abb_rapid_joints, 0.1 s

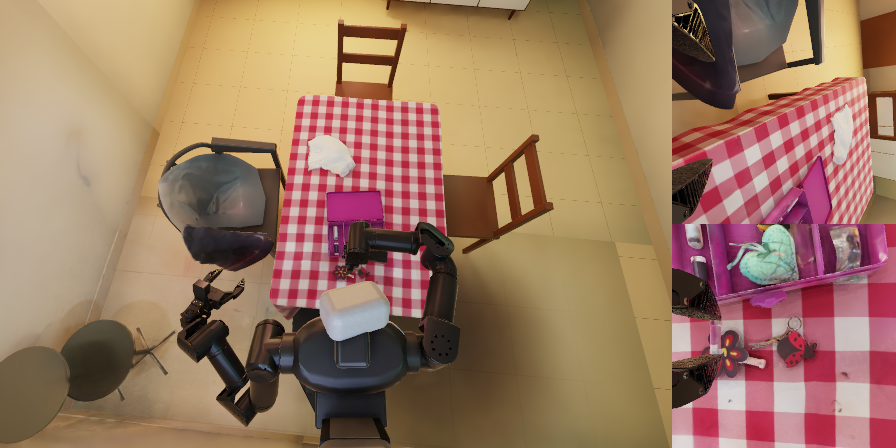R joints -80 -21 89 -105 91 -86 14, 326 -31 92, -1 5 -100, -99 12 2, 33. L joints 32 8 60 -140 1 45 -77, 273 442 204, 75 -32 -57, -38 -92 1, 92. Camera 74 45 1368, 33 -1 -94, -1 -100 1
T_ROB_R: MoveAbsJ [-80.0,-20.6,89.2,-104.8,90.7,-86.5,14.1], vmax, fine, tool0;
T_ROB_R: g_MoveTo 32.9;
T_ROB_L: MoveAbsJ [32.1,8.0,59.6,-139.5,0.7,45.4,-76.6], vmax, fine, tool0;
T_ROB_L: g_MoveTo 92.4;

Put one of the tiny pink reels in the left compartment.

T_ROB_R: MoveAbsJ [-90.9,-11.8,101.9,-95.1,115.9,-72.5,-19.6], vmax, fine, tool0;
T_ROB_R: g_MoveTo 15.3;
